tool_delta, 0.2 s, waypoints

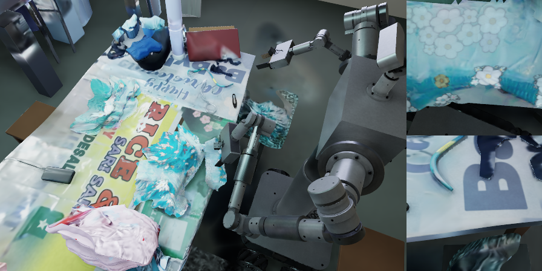R 301 991 1140, -72 62 31, 40 0 92, 78. L 63 1085 629, -36 93 1, -1 -2 100, 78. Camera 1176, 0 83 56, 100 0 0

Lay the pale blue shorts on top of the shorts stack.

R500500500 L504501503503504498499
